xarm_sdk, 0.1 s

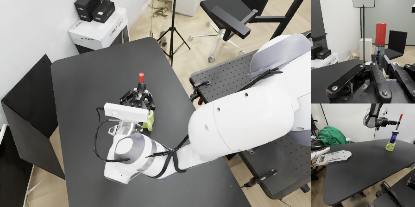R 479 -229 295, -58 -82 0, -82 58 0, 17. Camera 617 196 894, -22 -48 -85, -91 42 0
arm.set_servo_cartesian([479.0, -228.5, 295.4, -31.0, -89.7, 85.6])
arm.set_gripper_position(170)

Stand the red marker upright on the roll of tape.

arm.set_servo_cartesian([479.4, -229.9, 286.4, -20.9, -89.6, 75.1])
arm.set_gripper_position(0)
